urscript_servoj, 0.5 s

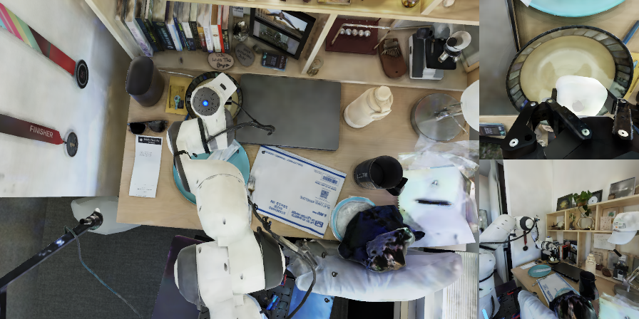R joints 17 38 4 -102 -5 156 12, 681 262 71, 24 11 -96, -19 98 7, 72. Camera 392 91 1285, 9 2 -100, 22 -97 0
servoj([0.2898, 0.6581, 0.0763, -1.7763, -0.0872, 2.7246, 0.2094])
rq_move(47)

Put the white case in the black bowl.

servoj([0.2709, 0.7558, 0.0919, -1.7016, -0.0713, 2.7539, 0.1938])
rq_move(164)
